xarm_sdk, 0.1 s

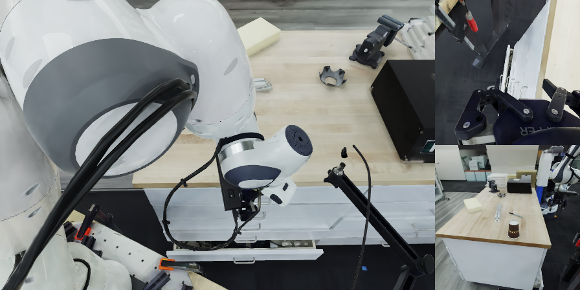R 353 -182 60, -10 31 -94, 82 56 10, 88. Camera 28 -288 831, 51 25 -82, 44 -90 0
arm.set_servo_cartesian([352.9, -181.9, 59.7, 173.7, -18.1, 126.6])
arm.set_gripper_position(847)

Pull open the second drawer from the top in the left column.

arm.set_servo_cartesian([342.0, -234.4, 10.8, 164.0, -10.5, 120.3])
arm.set_gripper_position(850)
